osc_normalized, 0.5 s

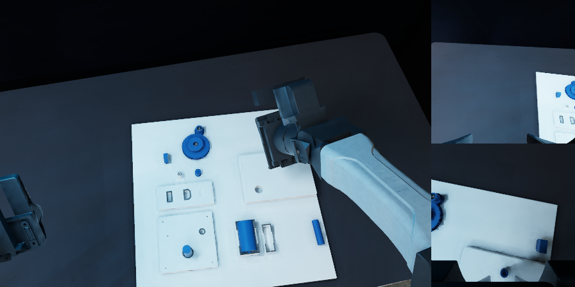R 414 -198 63, 50 6 -87, 10 -99 -1, 32. L 339 247 245, 77 -1 -64, 0 -100 1, 73. Camera 152 -4 769, 41 -10 -91, -23 -97 0

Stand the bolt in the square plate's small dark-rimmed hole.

[0.016, 0.000, -0.079, -0.010, -0.001, 0.000, 0.14, 0.000, 0.000, 0.000, 0.000, 0.000, 0.000, -0.98]
